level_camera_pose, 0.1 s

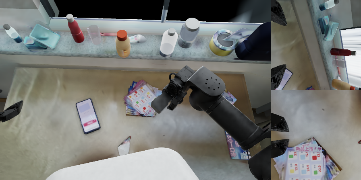R 144 844 251, -7 99 -8, -71 1 71, 17. L -446 658 236, 36 59 73, 90 -1 -44, 92. Camera 895, 0 93 36, 100 0 0
R536711313493599492429501571017 L389665309536559573590499456092

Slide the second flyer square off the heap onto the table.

R525711313492599492428500570018
